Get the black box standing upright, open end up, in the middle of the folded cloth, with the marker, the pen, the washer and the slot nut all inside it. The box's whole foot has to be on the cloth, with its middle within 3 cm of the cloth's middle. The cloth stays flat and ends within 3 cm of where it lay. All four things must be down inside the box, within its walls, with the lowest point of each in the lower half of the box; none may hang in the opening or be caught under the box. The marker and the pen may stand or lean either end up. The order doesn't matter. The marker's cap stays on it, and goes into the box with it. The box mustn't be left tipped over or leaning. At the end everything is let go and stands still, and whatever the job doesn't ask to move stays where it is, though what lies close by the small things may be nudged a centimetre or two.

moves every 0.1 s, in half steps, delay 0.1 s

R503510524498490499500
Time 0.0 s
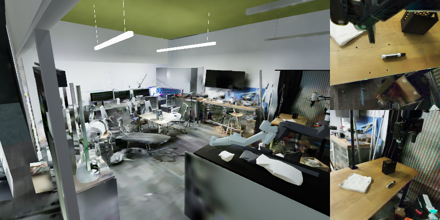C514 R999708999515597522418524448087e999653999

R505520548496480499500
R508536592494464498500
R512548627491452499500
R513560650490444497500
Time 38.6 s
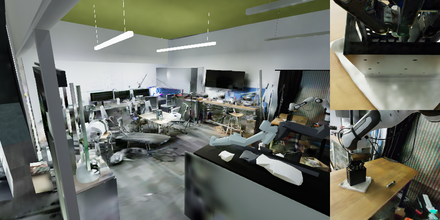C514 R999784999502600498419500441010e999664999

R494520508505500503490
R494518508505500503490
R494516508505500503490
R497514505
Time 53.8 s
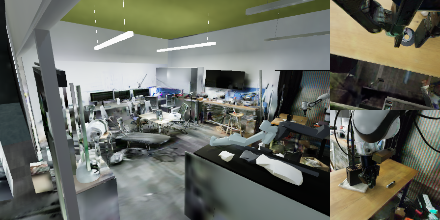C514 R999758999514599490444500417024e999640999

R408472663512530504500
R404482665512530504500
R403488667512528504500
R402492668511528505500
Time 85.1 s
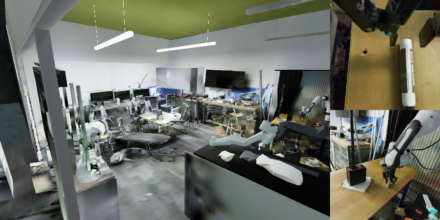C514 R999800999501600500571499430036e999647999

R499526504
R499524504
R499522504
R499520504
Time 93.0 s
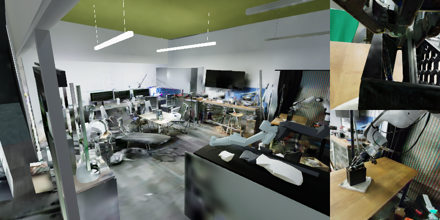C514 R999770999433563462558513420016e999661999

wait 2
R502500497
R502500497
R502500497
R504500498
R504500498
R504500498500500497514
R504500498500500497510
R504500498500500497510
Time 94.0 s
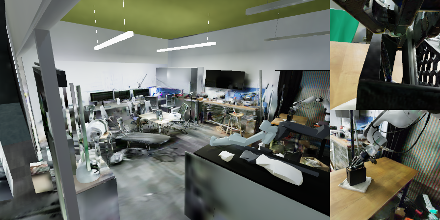C514 R999770999433563462558513420024e999661999

R504500498
R504500498
hold
hold
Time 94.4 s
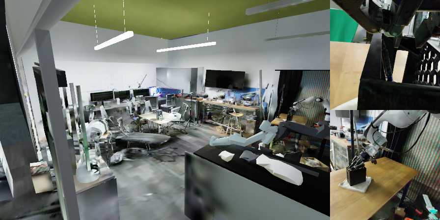C514 R999770999433564462558512419026e999661999

hold
hold
hold
hold
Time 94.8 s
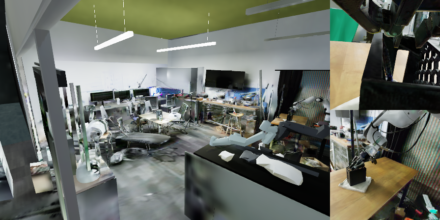C514 R999770999433564462558512419026e999661999

R501480498
R501464498
R503438502503500492500
R504418505509500484500
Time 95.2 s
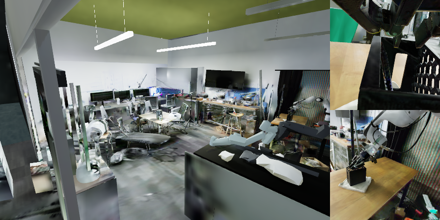C514 R999767999434565462558512419026e999659999

R506418512518502464500
R508422520527504445500
R506432526535506434500
R503440530538508429500
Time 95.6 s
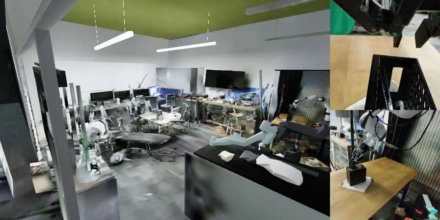C514 R999755999452583471560507421026e999655999

R503450534538508429500
R506458539534508428500
R507476532521506451500
R502494528509504470500
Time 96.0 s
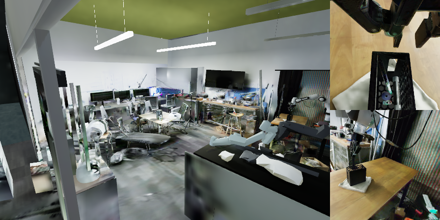C514 R999745999483598491559503420026e999654999

R501514526500502486500
R505522521497502490500
R504520515496500492500
R500516507495500494500
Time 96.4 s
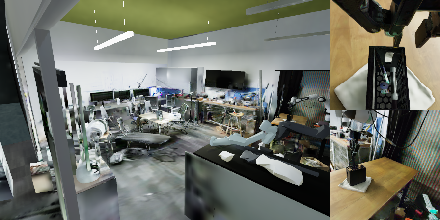C514 R999746999487599493558502419026e999655999

R495510507496498495500
R495506504
R494502501
hold
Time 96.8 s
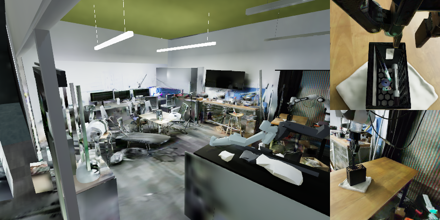C514 R999747999489599492558499419026e999657999

hold
R502496497
R504498498
R504498498
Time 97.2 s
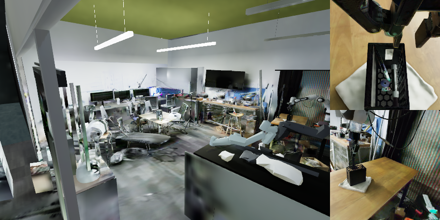C514 R999747999489599492559500419026e999657999

R504498498
R502498497
R502498497
R502498497
R502498497
R502498497
R502498497
R502498497
R502500497
R502500497
R502502497
R502502497
R502502497
hold
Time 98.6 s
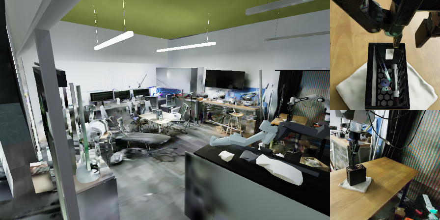C514 R999747999489599492559499419026e999657999

done
